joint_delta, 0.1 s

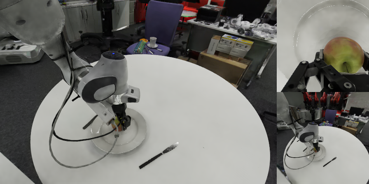R joints -23 26 3 -132 -3 158 0, 496 -167 41, 1 1 -100, 29 96 1, 66. Camera 164 -444 584, 68 37 -64, 50 -87 2

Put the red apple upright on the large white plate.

R505504495500495502503460
